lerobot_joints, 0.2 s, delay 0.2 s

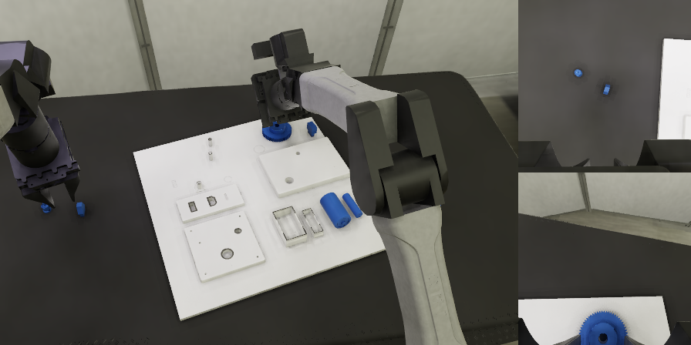R joints 9 137 113 -21 0 0, 596 -157 44, 70 11 -70, 15 -99 0, 48. L joints -5 104 95 -61 -7 -20, 376 220 142, 34 9 -94, 26 -96 0, 26. Camera -121 -5 711, 66 -10 -75, -16 -99 -1
{"right_j1.pos": 9.0, "right_j2.pos": 137.0, "right_j3.pos": 113.2, "right_j4.pos": -20.8, "right_j5.pos": -0.1, "right_j6.pos": 0.2, "right_grip.pos": 65, "left_j1.pos": -5.5, "left_j2.pos": 104.2, "left_j3.pos": 94.8, "left_j4.pos": -61.4, "left_j5.pos": -7.0, "left_j6.pos": -19.7, "left_grip.pos": 36}

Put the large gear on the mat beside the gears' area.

{"right_j1.pos": 8.9, "right_j2.pos": 140.1, "right_j3.pos": 115.9, "right_j4.pos": -21.3, "right_j5.pos": -0.4, "right_j6.pos": 0.1, "right_grip.pos": 65, "left_j1.pos": -5.5, "left_j2.pos": 104.2, "left_j3.pos": 94.8, "left_j4.pos": -61.4, "left_j5.pos": -7.0, "left_j6.pos": -19.7, "left_grip.pos": 35}
